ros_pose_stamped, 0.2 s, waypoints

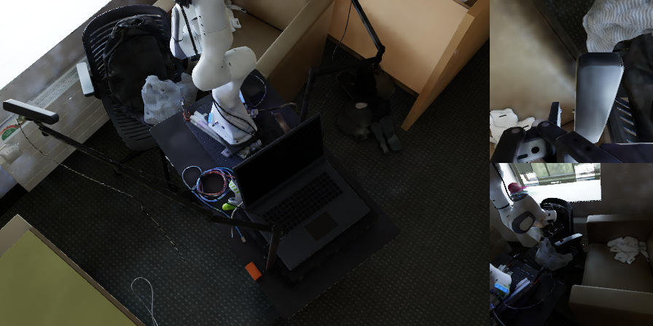R 411 -77 35, 27 -8 -96, 24 97 -1, 88. Camera -975 583 1856, 37 -26 -90, -56 -83 1
pose: {position: {x: 0.4115, y: -0.0768, z: 0.0350}, orientation: {x: 0.117, y: 0.983, z: -0.023, w: 0.141}}
gripper: {position: 0.0875}

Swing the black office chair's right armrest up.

pose: {position: {x: 0.4085, y: -0.0729, z: 0.0235}, orientation: {x: 0.123, y: 0.981, z: -0.019, w: 0.147}}
